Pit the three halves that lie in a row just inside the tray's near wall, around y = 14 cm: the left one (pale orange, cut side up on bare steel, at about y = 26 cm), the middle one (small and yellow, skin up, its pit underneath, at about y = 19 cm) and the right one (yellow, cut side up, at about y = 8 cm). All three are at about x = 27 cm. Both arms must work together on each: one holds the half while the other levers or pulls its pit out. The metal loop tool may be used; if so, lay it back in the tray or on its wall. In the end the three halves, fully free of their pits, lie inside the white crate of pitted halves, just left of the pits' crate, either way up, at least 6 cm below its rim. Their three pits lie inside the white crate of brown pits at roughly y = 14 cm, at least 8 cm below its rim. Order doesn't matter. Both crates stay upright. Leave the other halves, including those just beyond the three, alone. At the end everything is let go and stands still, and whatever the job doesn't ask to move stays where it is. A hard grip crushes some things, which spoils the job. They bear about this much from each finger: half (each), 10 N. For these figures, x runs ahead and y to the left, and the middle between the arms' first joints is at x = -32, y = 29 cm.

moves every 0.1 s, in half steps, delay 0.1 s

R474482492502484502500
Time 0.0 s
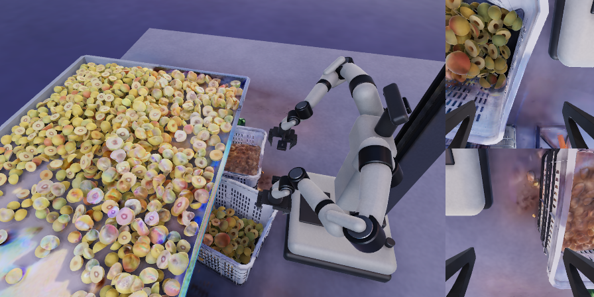C547 R581749487501600499402501522089e644662530 L560751398500600499598500479089e601663334

R449466485504468506500
R431456481505460508500
R433456484506462506500
R433454484505462508500e469472484
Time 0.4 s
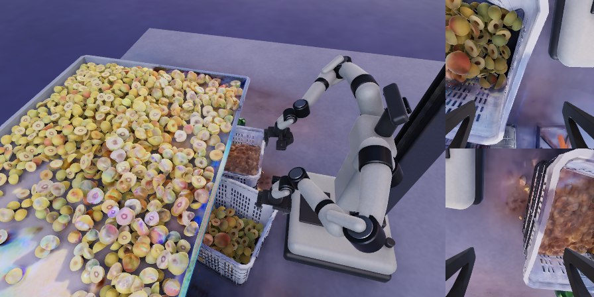C547 R572743484498600501400498501089e640660529 L560751398500600499598500479089e601663334

R435454482505460508500e471472484
R433454482505460508500
R435456480506462506500
R437462484506464506500
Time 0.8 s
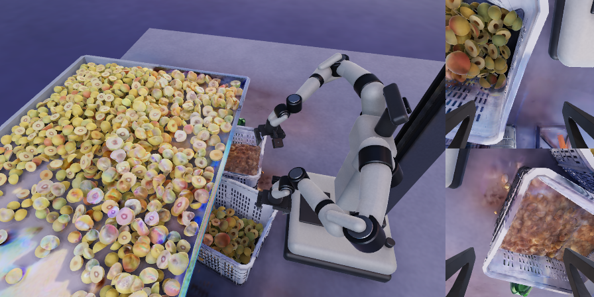C547 R559734479492600502404492473089e635656526 L560751398500600499598500479089e601663334

R435464484506462506500
R458478491506476504500
R459482489506478502486
R447480486506468504486
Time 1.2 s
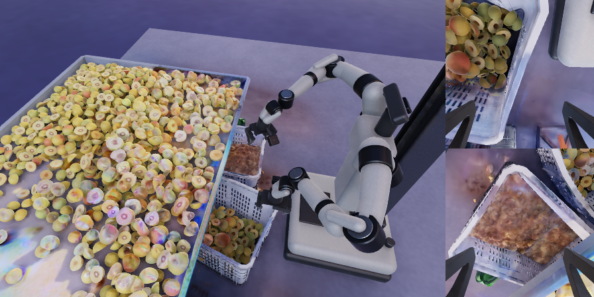C547 R548728476487599502413490452086e629657524 L560751398500600499598500479089e601663334

R456482491504478504493
R458490491506478502500
R445490488510470503500
R455488489508478505500
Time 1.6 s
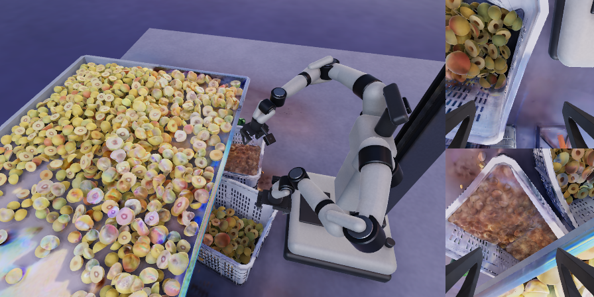C547 R538724473483598503424489436074e622659521 L560751398500600499598500479089e601663334

R457492485506478502500
R445494486510470503500
R452494491508478505500
R457498485508476503500
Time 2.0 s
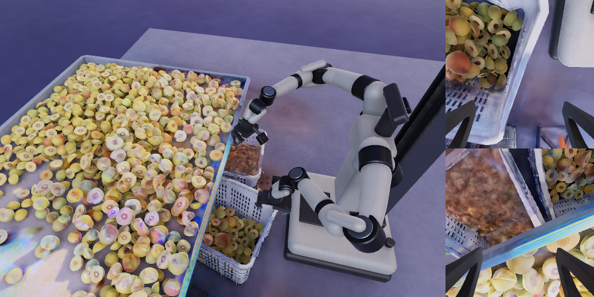C547 R527721470479598505437490423074e614661517 L560751398500600499598500479089e601663334

R443500486510470503500e453506459
R451498489506480504500e462502463
R455494483506478504500
R451494485508474505500
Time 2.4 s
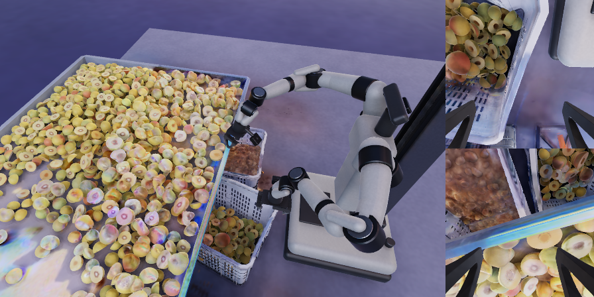C547 R518722468476597506451493413074e606663510 L560751398500600499598500479089e601663334

R449496487506478504500
R475500486504486502500
R479500491502490502500
R476500496504488502500
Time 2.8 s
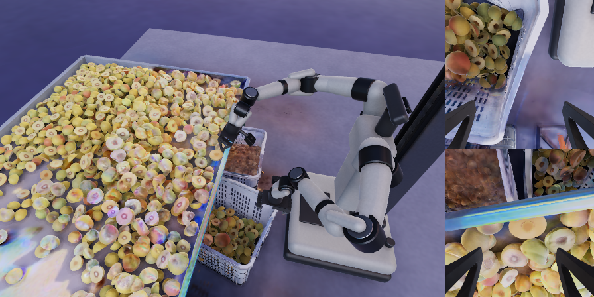C547 R510721465473596507463496407074e600664503 L560751398500600499598500479089e601663334

R474500496504488502500
R482502493502490500500
R484500495502492500500
R488500499502494500500
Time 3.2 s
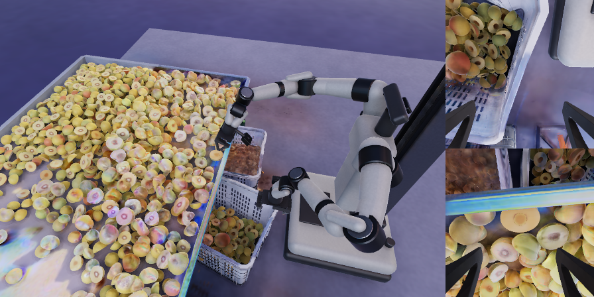C547 R506720464471595506470497405074e597665499 L560751398500600499598500479089e601663334

R490502499502494500500
R490502499
R490502499500496500500
R490502499502494500500
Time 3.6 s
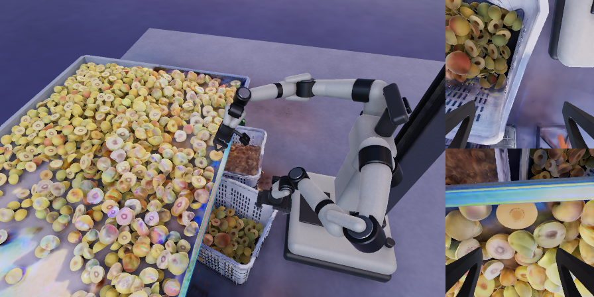C547 R504720463470595506473498404074e595665496 L560751398500600499598500479089e601663334

R494502502
hold
hold
R500502506
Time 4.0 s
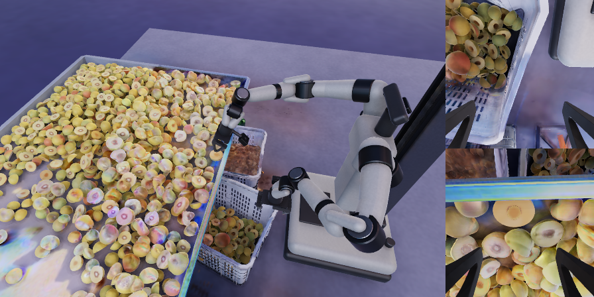C547 R502720462470595507475499403074e594665494 L560751398500600499598500479089e601663334

R500502506
hold
hold
hold
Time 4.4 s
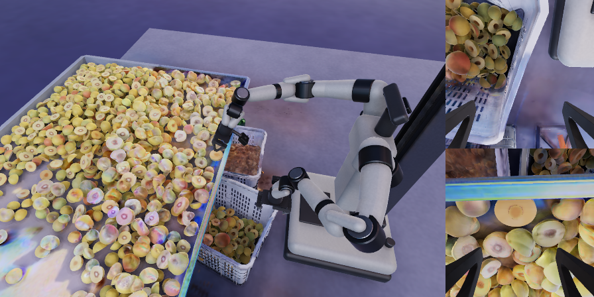C547 R502720463470595507475499403074e594665494 L560751398500600499598500479089e601663334

R494528506
R485556509
R489570509500498498500
R496556504
R498538498
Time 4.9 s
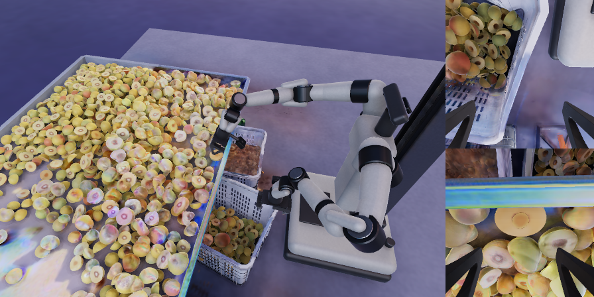C547 R500730465469595507476500403074e593669492 L560751398500600499598500479089e601663334

R498532496498500498500
R498530496
R502532498
R502522498
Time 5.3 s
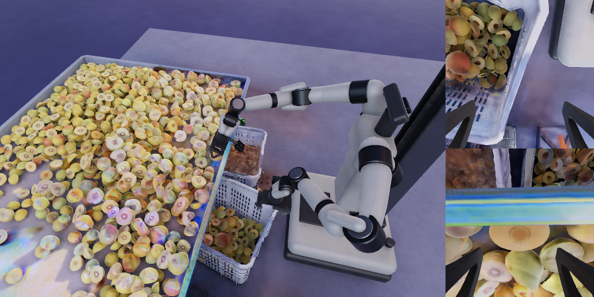C547 R499735465470595507476499403074e592672490 L560751398500600499598500479089e601663334

R500516500
R500514500
R500514498
R502514500
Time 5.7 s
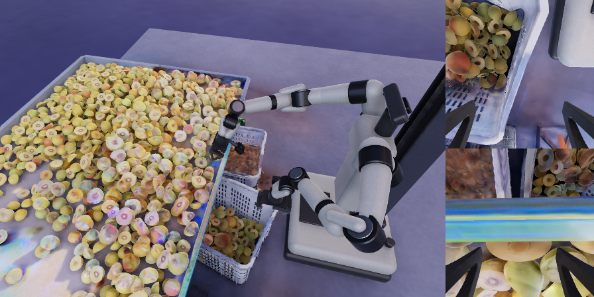C547 R499738465470595506477499403074e591674489 L560751398500600499598500479089e601663334

R500512500
R500512500498500498496
R500514500
R500508498500500500495
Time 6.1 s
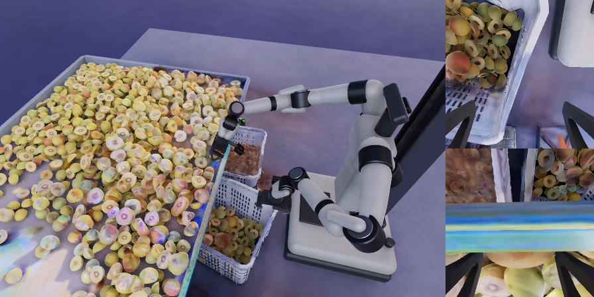C547 R499740465471595506476499403072e591674489 L560751398500600499598500479089e601663334

R502506496500500500495
R502502500500500500495
R500502500500500500495
R500502500500500500495
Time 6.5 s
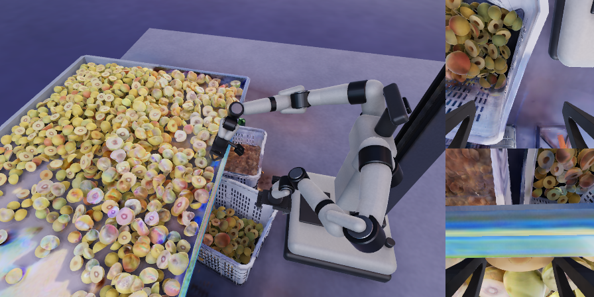C547 R499741465471595506477499403064e591675488 L560751398500600499598500479089e601663334

hold
hold
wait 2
R500502500500500500495
R500502500500500500495
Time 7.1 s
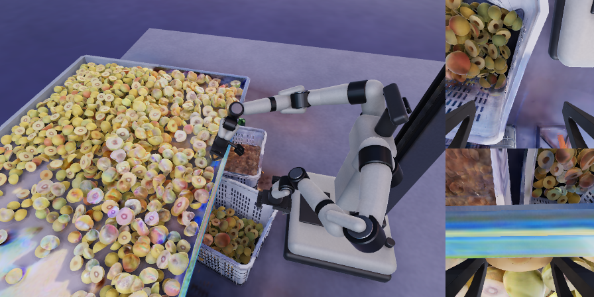C547 R499741465471595506477499403061e591675488 L560751398500600499598500479089e601663334

R500500498500500500495
R500500500500500500508
hold
hold
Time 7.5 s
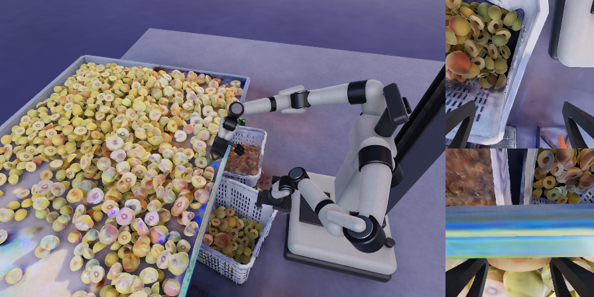C547 R499741465471595506477499403059e591675489 L560751398500600499598500479089e601663334

hold
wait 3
R496482498501502508500 L493490516514496493481
R492462497503502516500 L486480529527494486481
R494438504499502520500 L480476531531494484491
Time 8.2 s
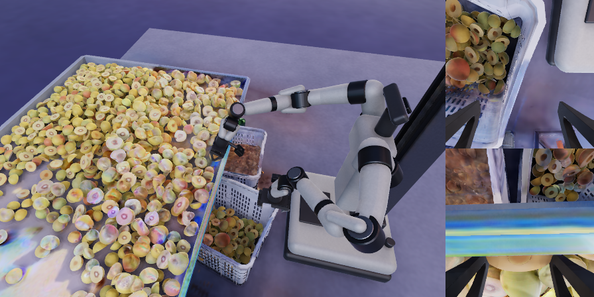C547 R499740463467594505477497403059e592675491 L560749402504600507598497479074e601663334

R495426514491504517500 L484482525531492482500
R497444516493504510500 L491490513519494489500e502484502
R507448514488504507500 L489490515519494489500e500486504
R521442509476506504500 L484476531529494486500
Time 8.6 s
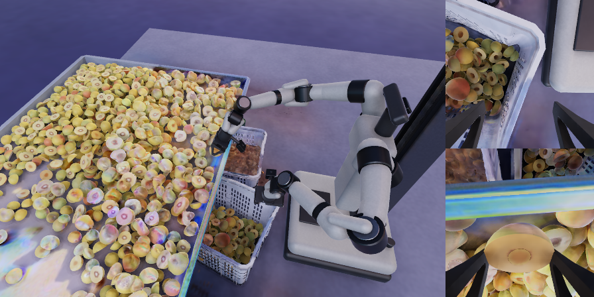C547 R499730463460591500476489404059e597673500 L557746406515596525598489483069e602662333

R539450523470510500500 L473468540535494486500
R548466535468512496500 L482476535533492482500
R554476536466512494500 L488482533533492478500
R556482534464512492500 L487478539535494480500
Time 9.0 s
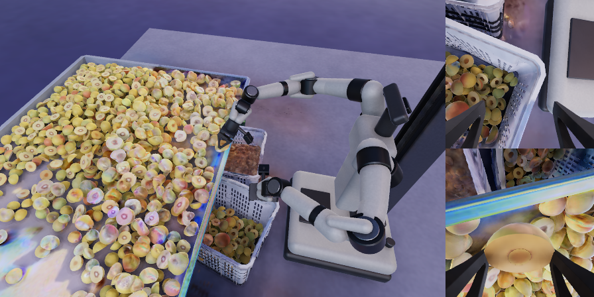C547 R508721465460590481471468410059e605671511 L552740413522586547597483486069e601662333

R554480530464512492500 L485478541533494482500
R552478527466512492500 L487478541533494480500
R550484525466512494500 L487478545535494480500
R549490521464512494500 L487482547535494480500
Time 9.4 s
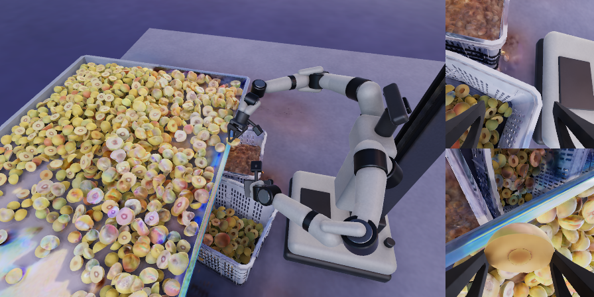C547 R519718468464584460462448424059e616671521 L549735421529568567595474485069e598667334

R547498519464512492500 L489484551535494480500
R545504517466512492500 L488486555535494482500
R543508511466512492500 L490486557535494482500
R542514509464512492500 L490486559535494480500
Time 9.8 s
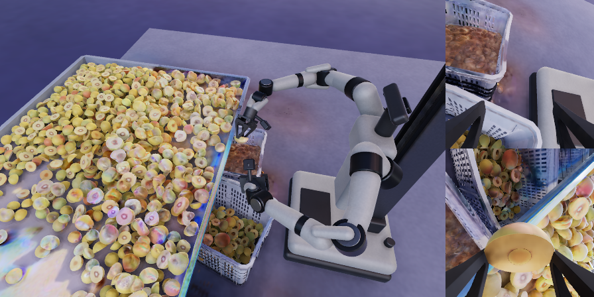C547 R529718471465573442454432443059e626671527 L546732431532546583592465483069e595676336

R542518507464510492500 L490488561535496480500
R544518507464510492500 L490486561535496482500
R544514503464508492500 L490486561537494482500
R544512503464508492500 L488484559537494480500
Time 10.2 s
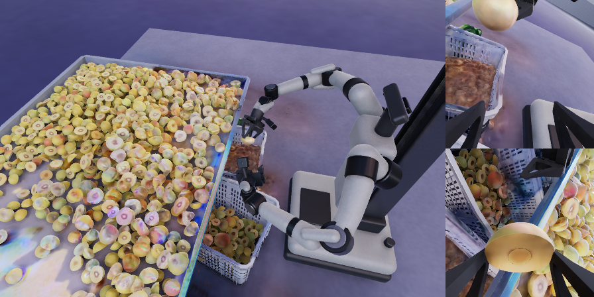C547 R536721472463558427445423466059e634673530 L543729442533521592588458478069e591687340

R528506502478504495500 L494492536523496487500
R512502501494500498500 L496492532519496491500
R500492498 L490488533521496489500
R498488498 L489486539523496489500
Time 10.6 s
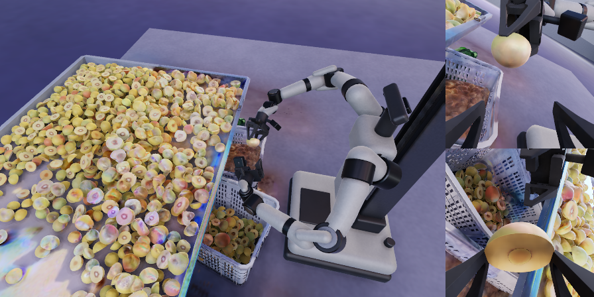C547 R542725472463550422441422478059e637675531 L542727450531502595585454474069e590695345

R498488498 L498494524514498493500
R498490500 L497492516512498495500
R498492500 L491492515512496495500
R498496500 L493490520514498495500
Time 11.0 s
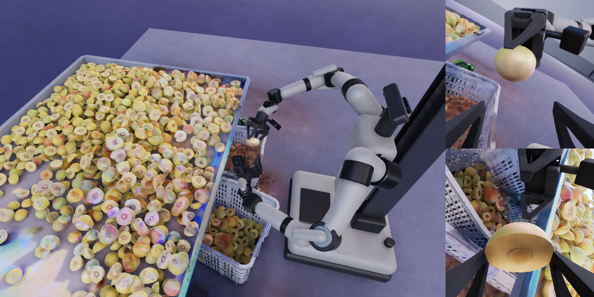C547 R541724472463550421441422478059e637674531 L541726455528492596583452471069e589701349

L497494518512498495500
L495494512510498497500
L493494510508498497500
L495494510508498497500
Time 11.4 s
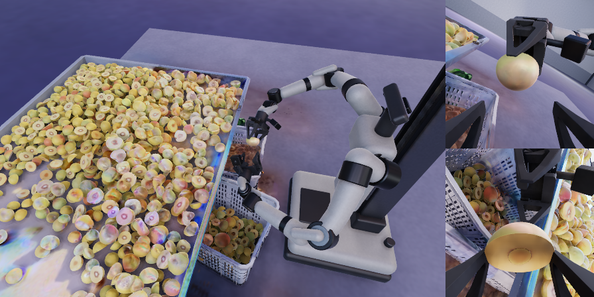C547 R541724472463550421442422478059e637674531 L540726458527485595582452469069e589704351

L497492510508498497500
L495494508508498499500
L494496504
L498498502
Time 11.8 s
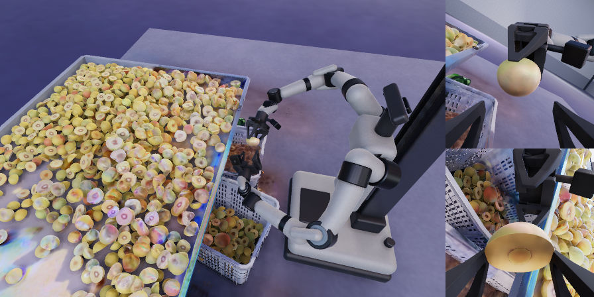C547 R541724472463550421442422478059e637674531 L540725460526481595581451468069e589706353

hold
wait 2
L498496500
hold
hold
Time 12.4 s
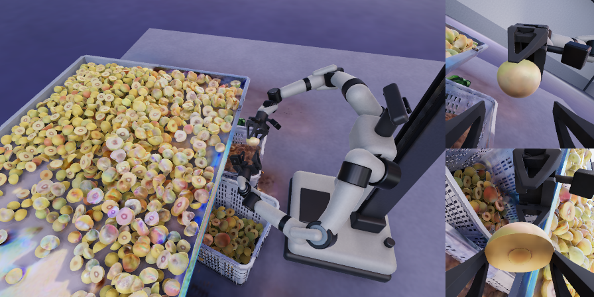C547 R541724472463550421442422478059e637674531 L539725460525480595581452468069e589707353

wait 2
L505494520
L507490539502502500500
L513488551504504500500
L515494553
L508500533
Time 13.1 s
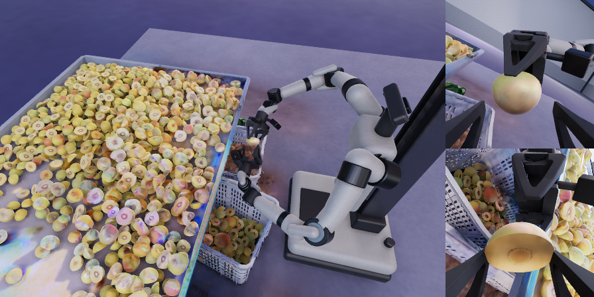C547 R541724472463550421442422478059e637674531 L541722466527476593581453465069e588709357

L507500522
L507502522
L509504521496500498496
L509504517
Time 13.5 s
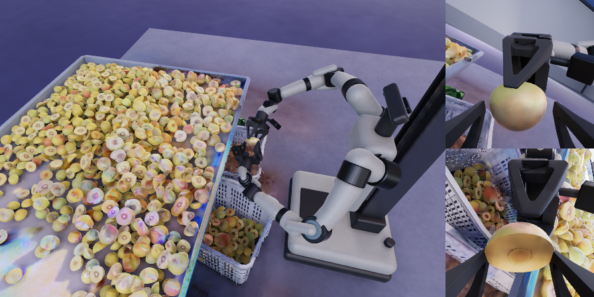C547 R541724472463550421442422478059e637674531 L542721471526475593581453465069e587710359

L505506508496502500495
L506506506496502500495
L506506504496502500495
L506506502496502500495
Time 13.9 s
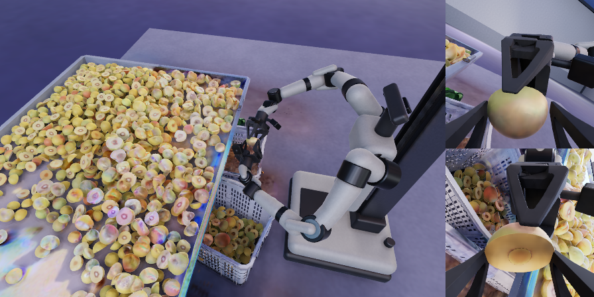C547 R541724472464550421442422478059e637674531 L542720472527475593581453464062e587710360

L506506502496502500495
L506506502
L504506502
L504506502
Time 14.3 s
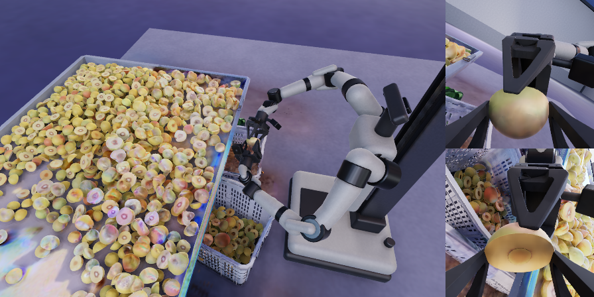C547 R542724472464550421442422477059e637674531 L542721472527476593581453465058e587710360

L504506502
L504504502500500500495
L504504500500500500495
L502502500500500500495
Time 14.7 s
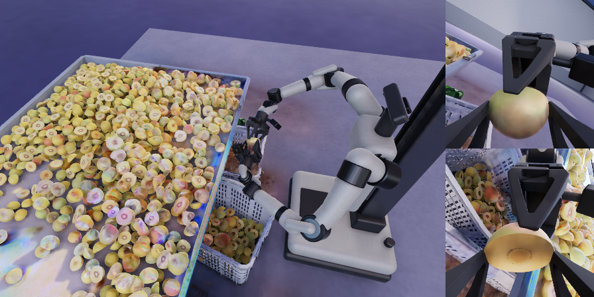C547 R542724472464550421442422477059e637674531 L542721473527477593581453465057e587710360

L500502500500500500508
hold
R500498502498502500516
R500498502498502500516
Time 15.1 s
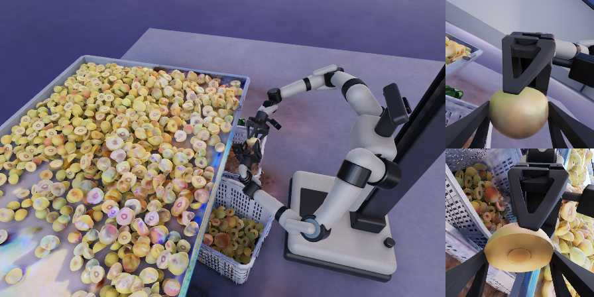C547 R542724472464550421442422477063e637674531 L542721473527477593581453465057e587710360

R503494510496498496509
R505494516493494491500 L496496500
R503492518493492491500 L496496498
R501496510498494494500 L496496498
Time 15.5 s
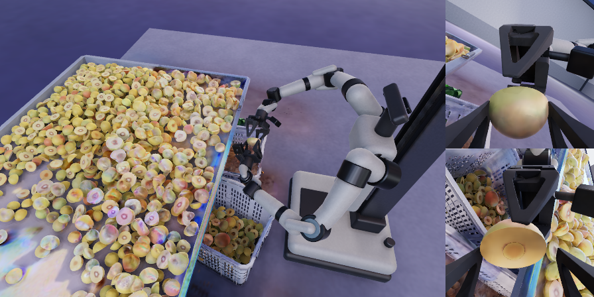C547 R542722474467548419439423479075e636675531 L543721473528477593581453464057e587710360

R502496506498494496500 L496496498
R504496506496494494500
R503502510495494492500
R505502510497492492500
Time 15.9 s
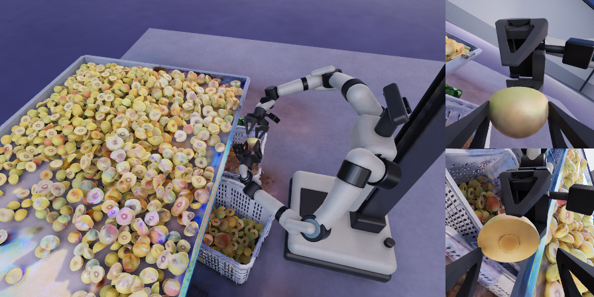C547 R542721476472546416437425480075e634676530 L543722473528477593581453464057e587710360

R505502510497492492500
R506500506496494494500
R504502502
R502504500
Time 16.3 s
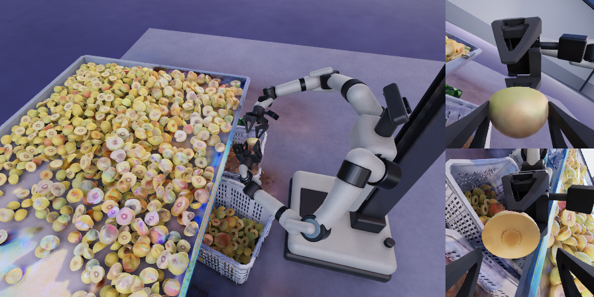C547 R542720477477544413434427480075e632677530 L543722473528477593581453464057e587710360

R504506500
R504504500
R502504502
R502504502
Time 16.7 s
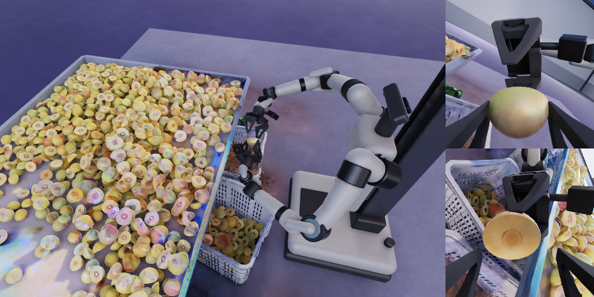C547 R543720477477544413434427480075e632677529 L543721473528477593581453464057e587710360

hold
hold
hold
R504504498502498500460
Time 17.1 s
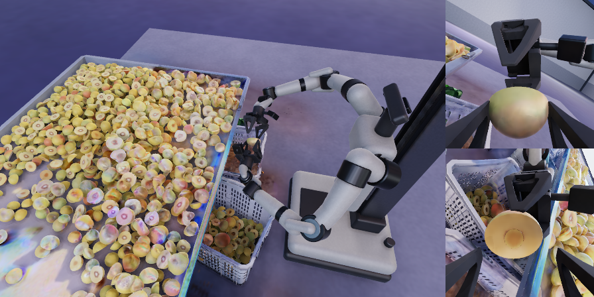C547 R543721477477545413434427480075e632677529 L543721473528477593581453464057e587710360

R506506496502498500460
R506506496502498498474
R506506496502500498494
R503508488
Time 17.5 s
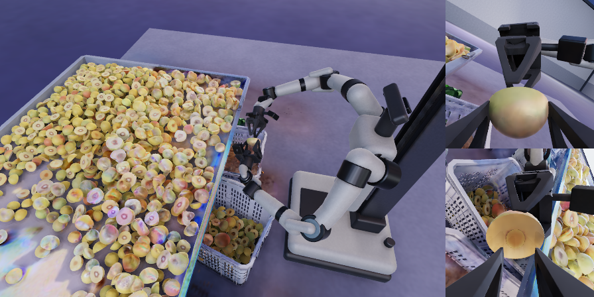C547 R543721477478545414434428479032e632677529 L543721473528477593581453464057e587710360

R501512480
R497512480
R497510478
R498510476
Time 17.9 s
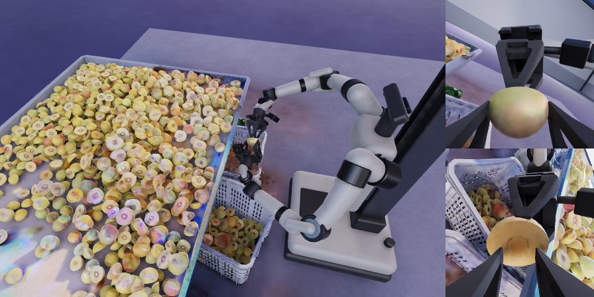C547 R543723475478547414435428477032e632677529 L543721473528477593581453464057e587710360

R497510478
R499508478
R502506476
R502506474 L504498504
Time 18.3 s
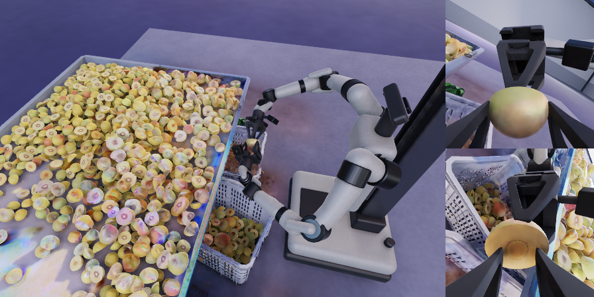C547 R542724473477548415434428477032e632678529 L542723472527478594581452466057e587710360

R502508472 L504498504
R502506470494496500500 L506496504
R504506470494496500500 L506494506
R504504472 L505492508
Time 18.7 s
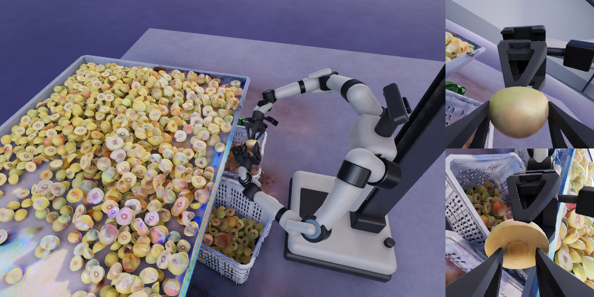C547 R542725472477548415434428477032e631678529 L541723471526478594581452466057e587710360

R506504474 L507490509
R506502474 L507490509
R506502474 L507490511
R506502474 L507490511
R506502474 L507490511
R506502474 L507490511
R506502474 L507488511
R506502474 L507490511
R506502474 L507488511
R506502474498494498500 L507490511
R506502474500492498500 L507488511
R506502474500494498495 L507488511
R506502474498496498495 L507488511
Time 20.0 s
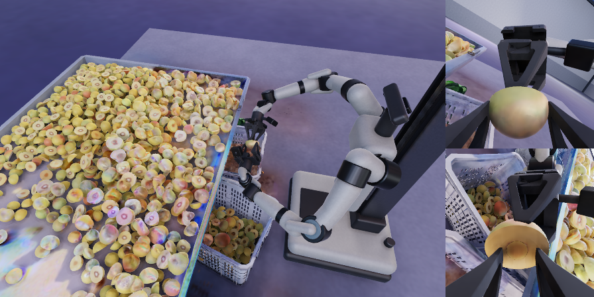C547 R541725472478549416434429476032e631679529 L541724471526478594581452467057e587710360

R508500474496496498493 L509488511
R508502474496494500493 L509488511
R510504477496494500493 L509488511
R510502477496494500493 L509488511
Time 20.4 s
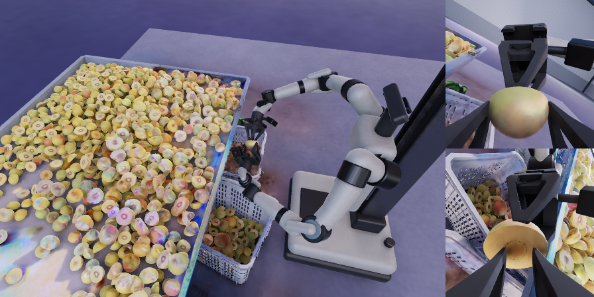C547 R541725472477549416434429476025e631678529 L541724471526478594581452467057e587710360

R508502476496494500493 L509488511
R508502476496494500493 L511488511
R508500476496496500493 L511488513
R508500476496496500493 L511488513
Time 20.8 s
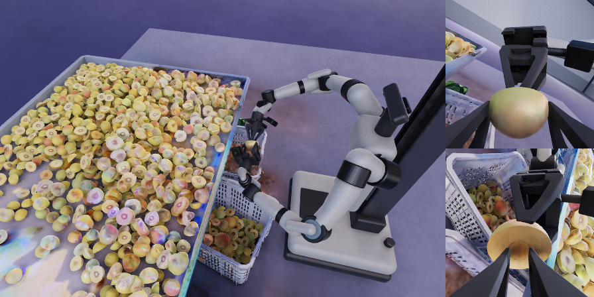C547 R541725472478550416434429475018e631678529 L541724471525478594581452467057e587710360

R508500476496496500495 L511488511
R508500476496496500495 L511488511
R508500476496496500507 L511488513
R508500476496496500500 L511488513
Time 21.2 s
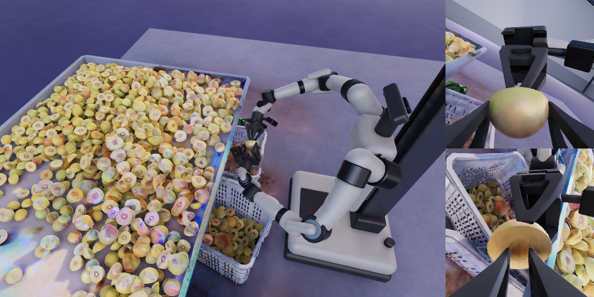C547 R541725472478550416434429475018e631678529 L541724471525478594581452467057e587710360

R508498476496496500500 L511488513
R508498476496496500500 L511488511
R508500476496496500500 L511488511
R508500476496496500500 L511488513
R508498476496496500500 L511488513
R508498476496496500500 L511488511
R509494489496496500500 L511490511
R510488499496496500500 L511490509
R511482511496496500500 L510494505
R511482523 L506500498
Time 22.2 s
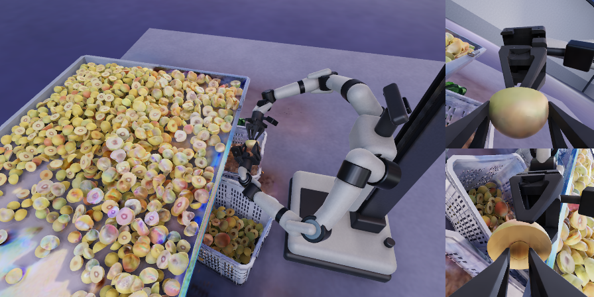C547 R542725472479549415434429476018e631678529 L541723471526478594581452466057e587710360

R510480535 L501508486
R509478545 L497514478
R501500542510512495500 L493514461487500511500
R498524534521524489500 L489512449475504520500
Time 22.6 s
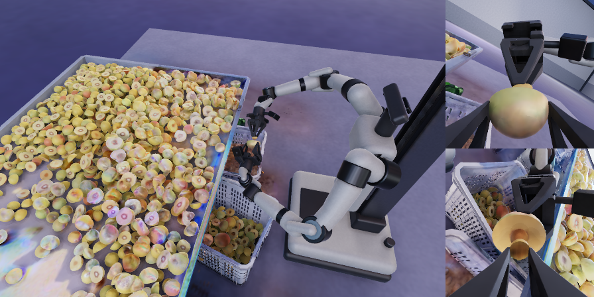C547 R544722478480548415433430475018e633676529 L542724470527478594581452465057e587709358

R500534526525528486500 L488508443468506526500
R500534526525528486500 L491504447468506526500
R498530530525528488500 L493510447468506524500
R498528526525526490500 L494516445466506524500
